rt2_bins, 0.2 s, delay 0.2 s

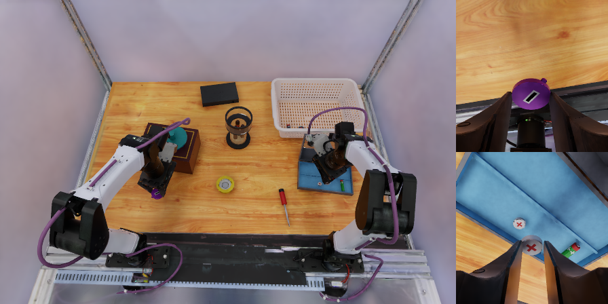R 273 -325 49, 19 15 -97, 56 -83 -2, 23. L 195 253 101, 8 -1 -100, -26 -97 -1, 41. Camera -167 0 976, 50 3 -86, 2 -100 -2

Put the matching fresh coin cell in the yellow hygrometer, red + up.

0 127 150 132 128 128 133 255 128 128 128 128 128 128 255
